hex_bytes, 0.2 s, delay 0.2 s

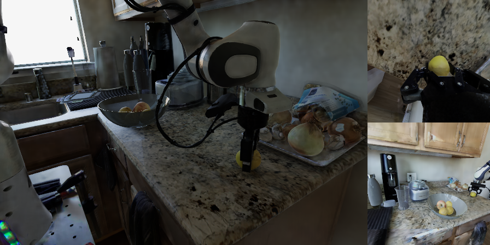R 164 326 512, 0 100 2, 43 -2 90, 66. Camera 345, -2 37 93, 100 4 0

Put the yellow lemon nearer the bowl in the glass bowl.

82E81077B7FE7FD7CAD62
